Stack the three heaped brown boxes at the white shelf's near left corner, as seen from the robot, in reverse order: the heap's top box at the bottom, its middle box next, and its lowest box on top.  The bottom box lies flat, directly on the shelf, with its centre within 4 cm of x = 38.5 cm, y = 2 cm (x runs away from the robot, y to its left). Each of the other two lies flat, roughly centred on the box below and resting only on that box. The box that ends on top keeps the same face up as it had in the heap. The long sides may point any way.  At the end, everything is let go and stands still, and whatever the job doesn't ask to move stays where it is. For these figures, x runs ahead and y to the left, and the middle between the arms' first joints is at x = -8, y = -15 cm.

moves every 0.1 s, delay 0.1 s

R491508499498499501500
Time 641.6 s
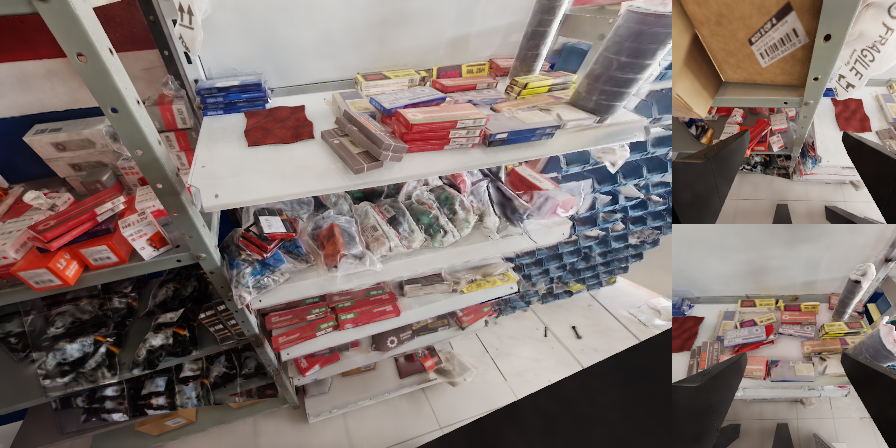C546 R576490351482566573597499524086 L425488310481564575597499525086

R482515497497497503500
R470527495495496505494
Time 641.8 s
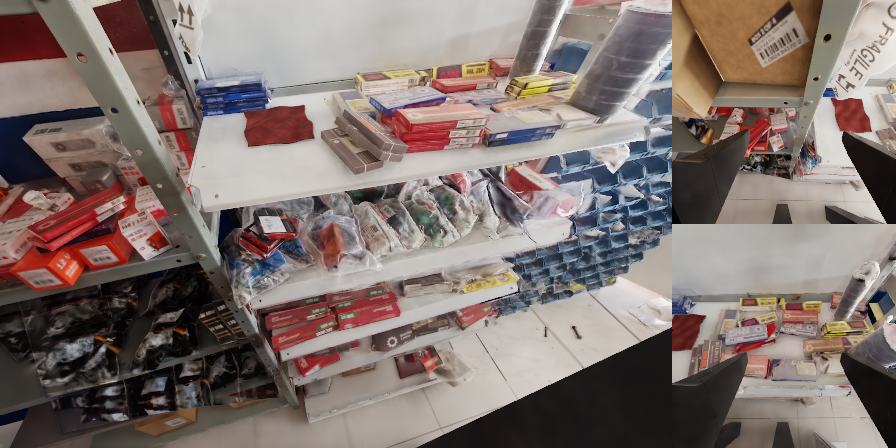C546 R571494350479568571596502527084 L425488310481564575597499525086

R462535495493495507493
R455541493492493508493
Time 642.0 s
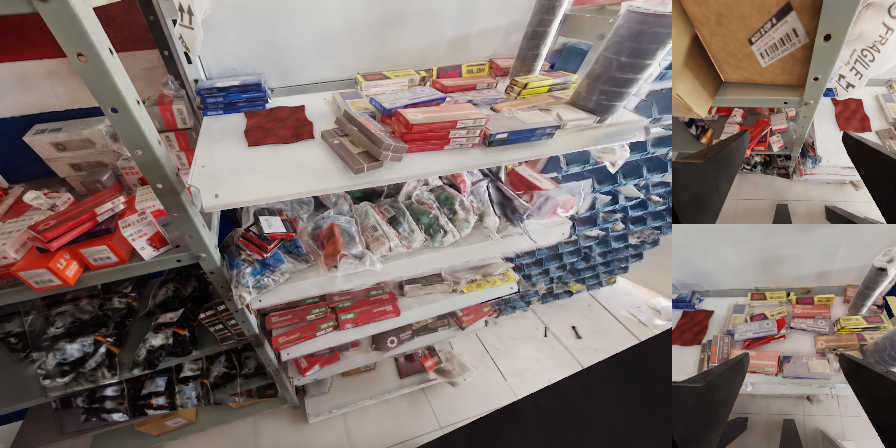C546 R563502349473570566595508530077 L425488310481564575597499525086

R454543493492493508500
R452543493492493508493
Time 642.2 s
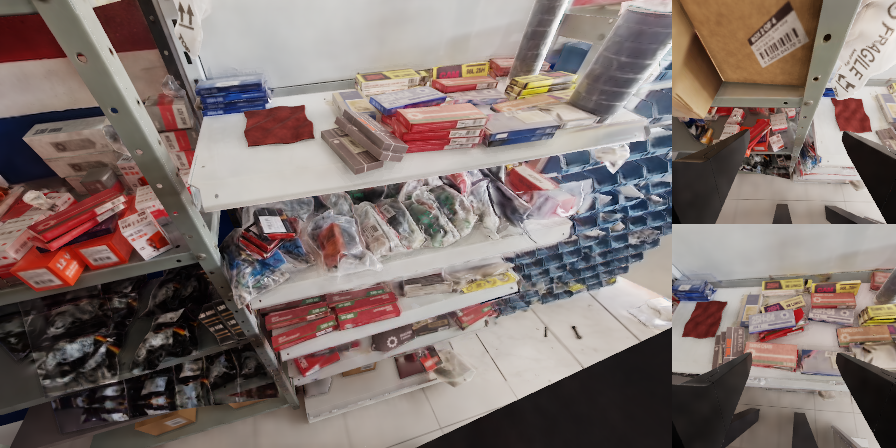C546 R553511347466572560593514534073 L425488310481564575597499525086

R453543493491494508500
R452543492491493508493
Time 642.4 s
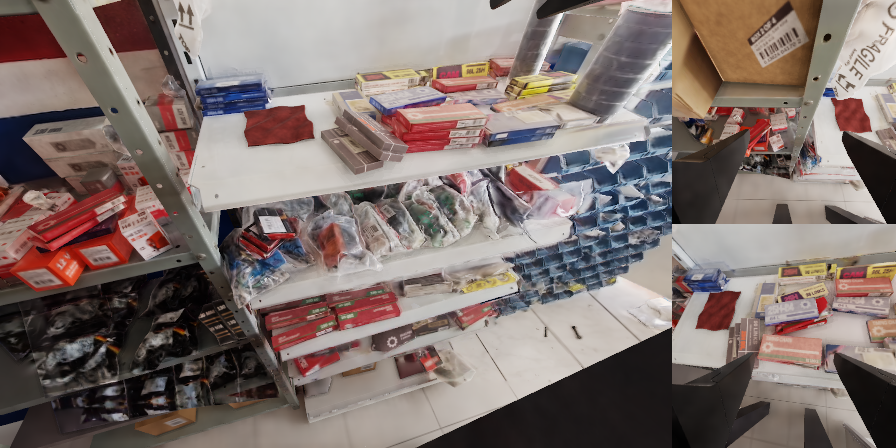C546 R544520345460574554590522537068 L425488310481564575597499525086

R452543492491493509500
R456540493492494508494
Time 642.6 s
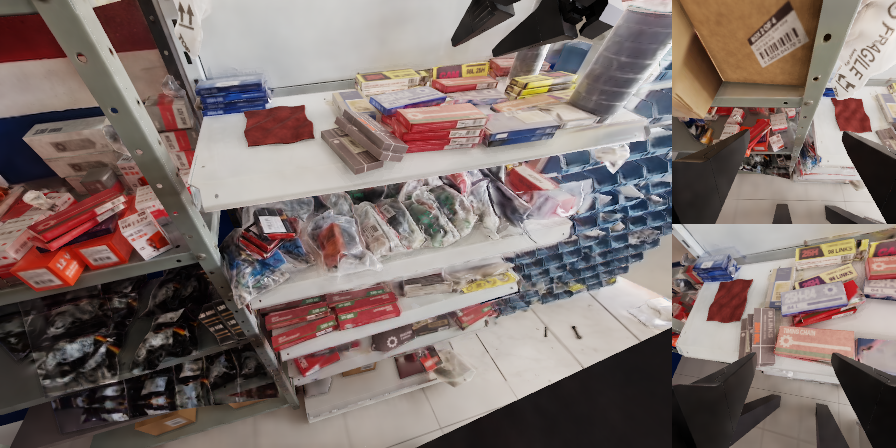C546 R537526344455575549588527539064 L425488310481564575597499525086

R460536494493494507500
R471526496495496505500
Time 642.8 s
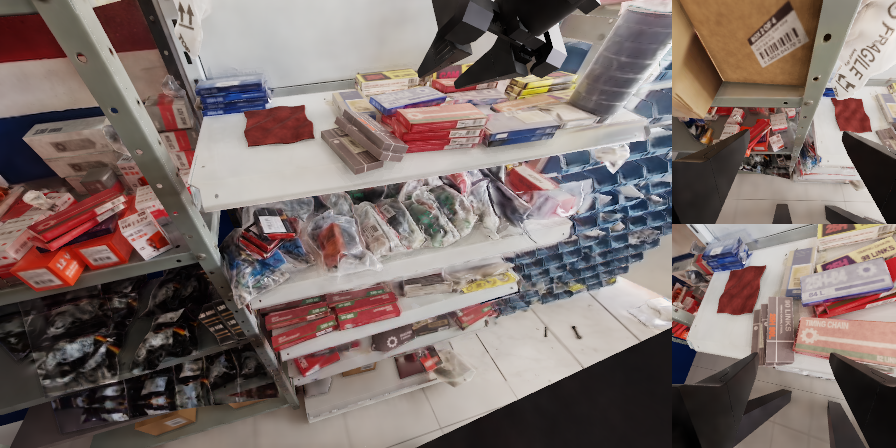C546 R529534342450575544585534541060 L425488310481564575597499525086

R480519497496497503500
R490509498
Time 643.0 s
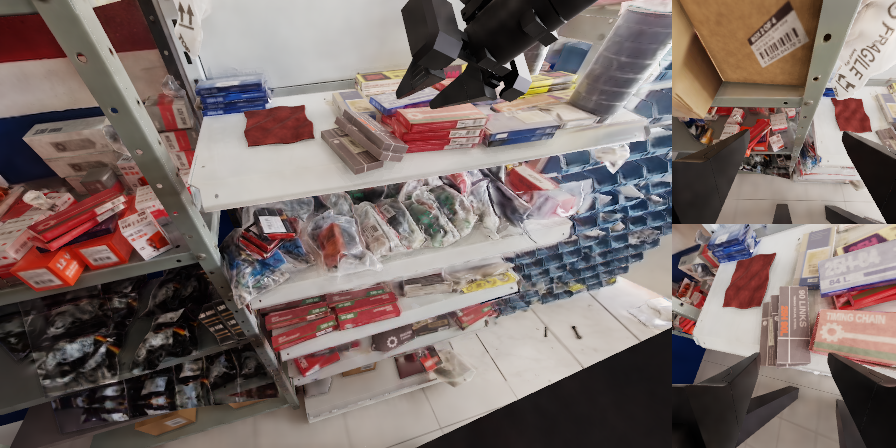C546 R524538342447575540583537542061 L425488310481564575597499525086

R497502500
R499498500
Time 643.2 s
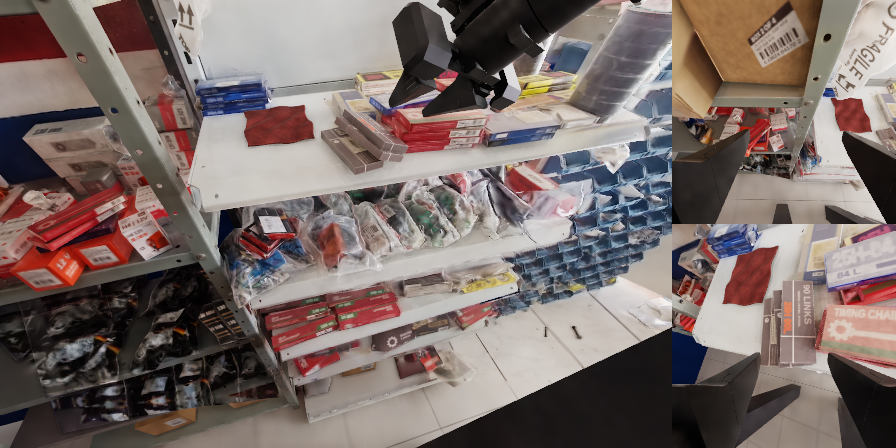C546 R524539342447575539583537542061 L425488310481564575597499525086

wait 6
R499508500501501501500
R498519500
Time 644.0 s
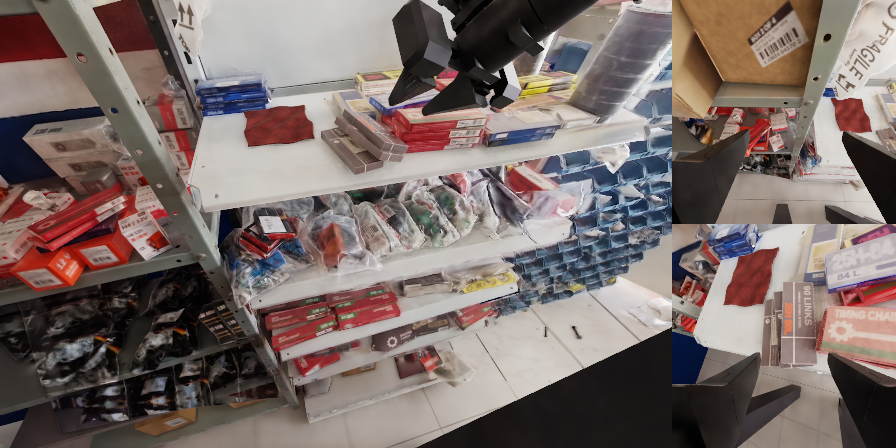C546 R524539341446574540583538542061 L425488310481564575597499525086

R496528500500502500500
R494530501
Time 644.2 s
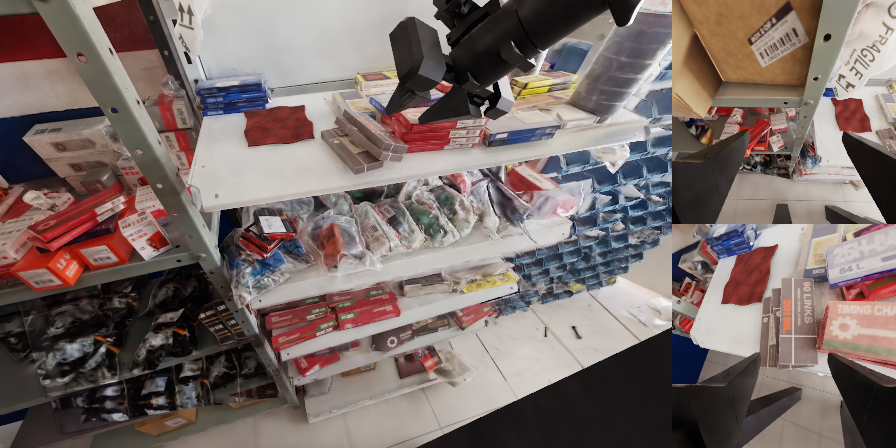C546 R523546342446574541583538541061 L425488310481564575597499525086

R493525502
R493518503500501500500
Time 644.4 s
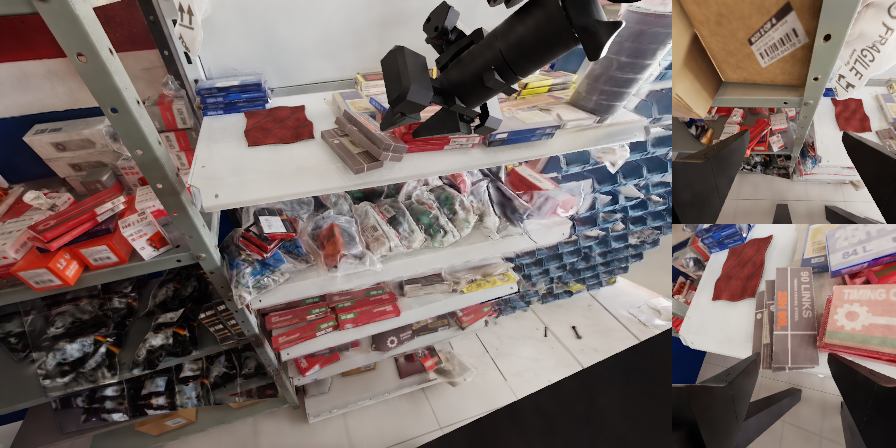C546 R521550342447573542583538540061 L425488310481564575597499525086

R496512501
R499507500
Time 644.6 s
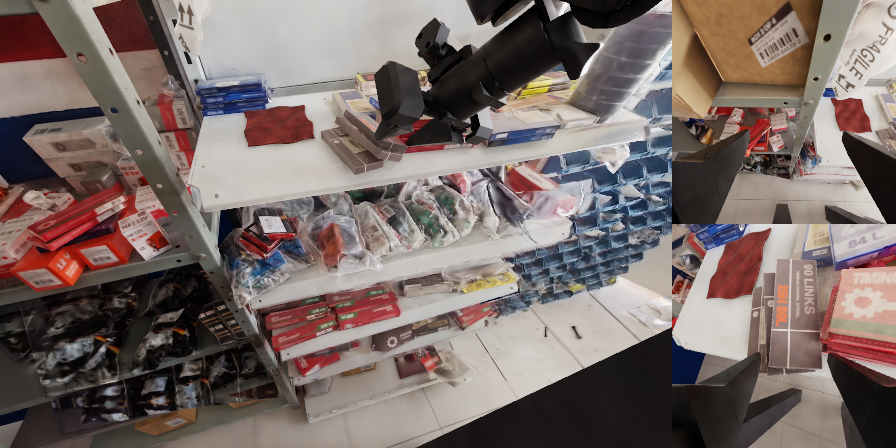C546 R520551342447574542584538540061 L425488310481564575597499525086

R500503500500500500460
R500502500500500500460
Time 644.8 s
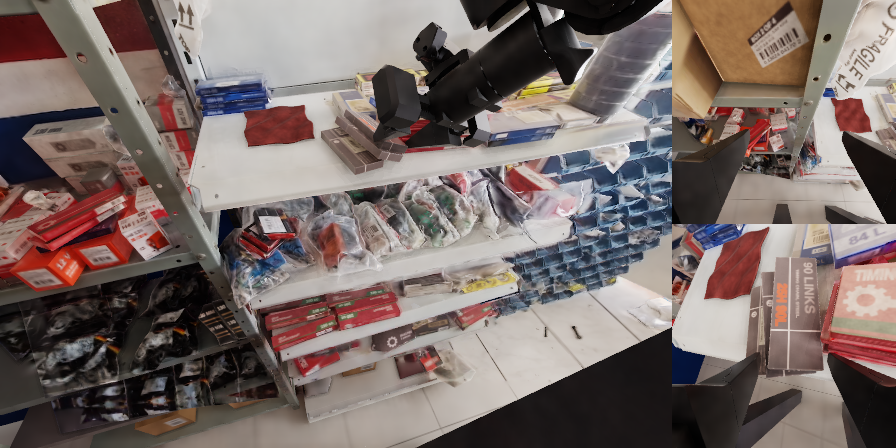C546 R520552343447574542584538539046 L425488310481564575597499525086

R501501500500500500460
R501501499500500500460
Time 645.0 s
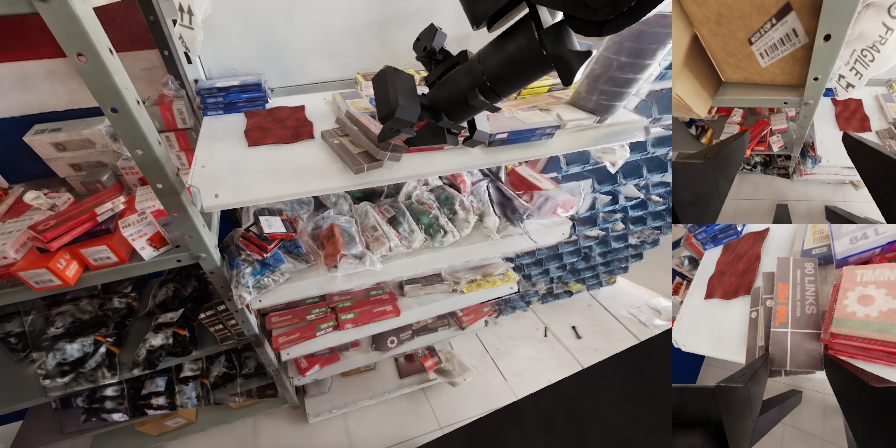C546 R520552343447573542584538539044 L425488310481564575597499525086

R501502499500500499460
R500501499500499499460
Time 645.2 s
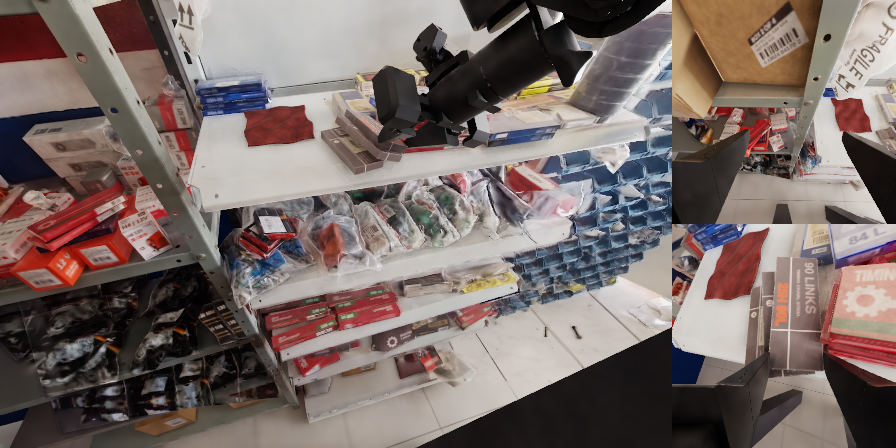C546 R520552343447573542584538540044 L425488310481564575597499525086

R496492495
R492483490
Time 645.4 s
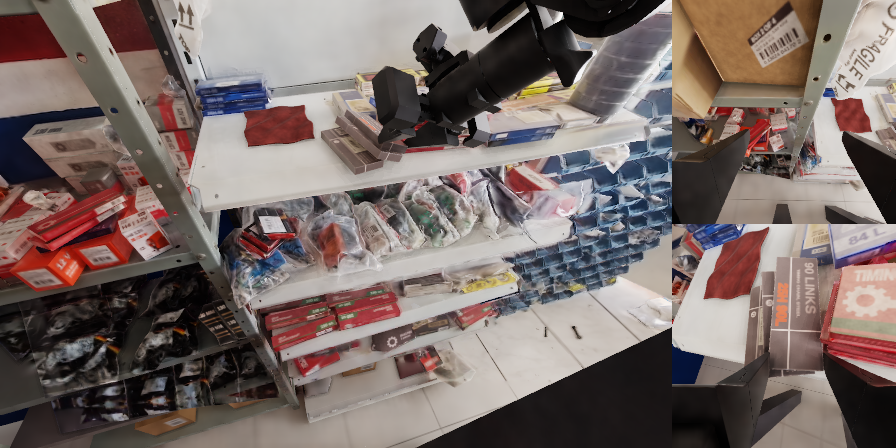C546 R520552342447574542584537540044 L425488310481564575597499525086

R491477490
R493474495
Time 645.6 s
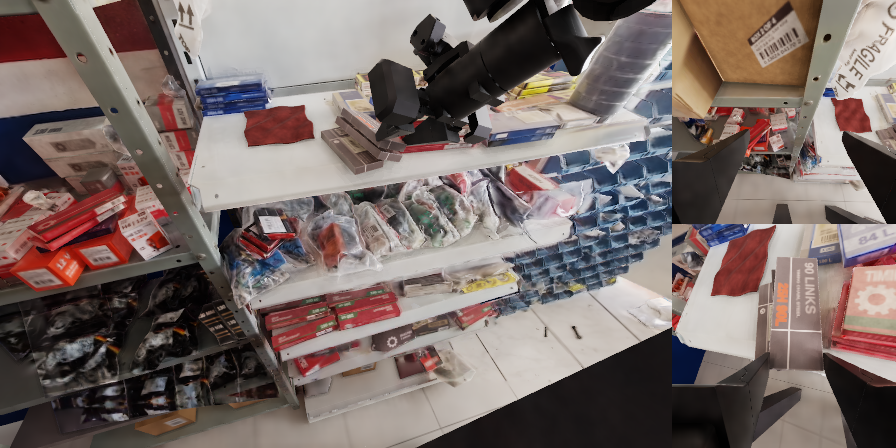C546 R518546339447574541584537540044 L425488310481564575597499525086

R496484499
R498494500
